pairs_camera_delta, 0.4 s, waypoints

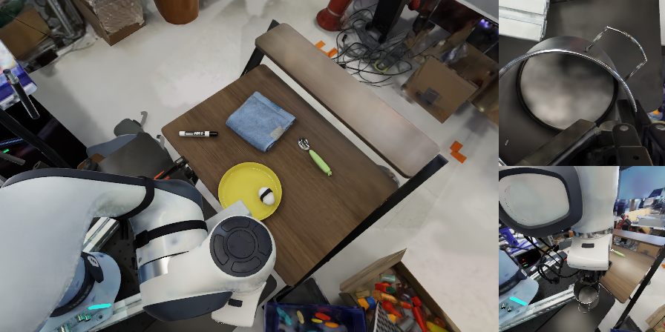R -11 235 655, -1 42 91, 83 -50 24, 4. Camera 821, 0 -42 -91

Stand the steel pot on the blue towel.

position x=+27 y=-141 z=+63 rotation rx=-0.2 ry=-0.4 rz=-1.2 grip=-4
